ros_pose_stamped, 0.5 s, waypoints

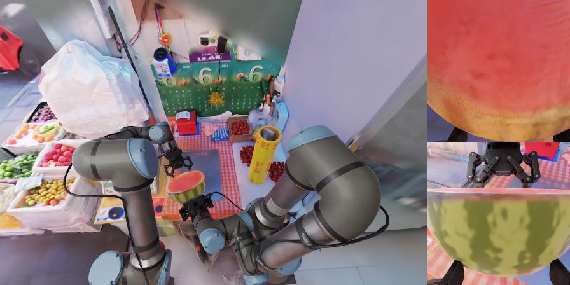R 268 23 276, 75 27 -61, 36 -93 4, 88. L 419 78 220, -72 -30 -63, -36 93 -4, 88. Camera -104 -66 1166, 62 -3 -78, -8 -100 -2
right_pose: {position: {x: 0.2679, y: 0.0228, z: 0.2760}, orientation: {x: -0.879, y: -0.175, z: -0.439, w: 0.066}}
right_gripper: {position: 0.0876}
left_pose: {position: {x: 0.4190, y: 0.0781, z: 0.2196}, orientation: {x: 0.157, y: -0.888, z: 0.095, w: 0.423}}
left_gripper: {position: 0.0876}

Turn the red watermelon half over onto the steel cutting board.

right_pose: {position: {x: 0.2635, y: 0.0226, z: 0.2788}, orientation: {x: -0.878, y: -0.168, z: -0.443, w: 0.065}}
left_pose: {position: {x: 0.4136, y: 0.0714, z: 0.2208}, orientation: {x: 0.152, y: -0.887, z: 0.092, w: 0.426}}
left_gripper: {position: 0.0874}
